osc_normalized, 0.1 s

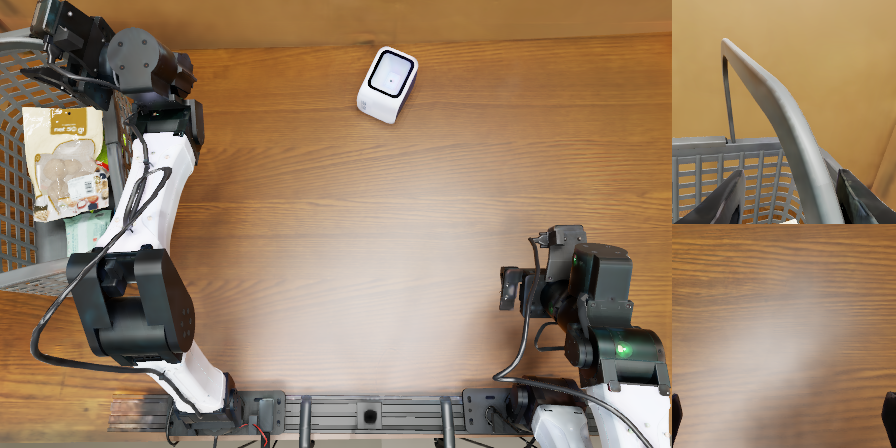R 206 -259 143, 56 0 -83, 1 -100 0, 99. L 444 433 395, 13 99 6, 98 -14 16, 43. Camera 33 34 904, 33 3 -95, -1 -100 -3

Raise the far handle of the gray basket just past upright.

[0.000, 0.000, 0.000, 0.000, 0.000, 0.000, -0.93, 0.012, -0.052, 0.008, 0.002, -0.010, -0.008, 0.15]
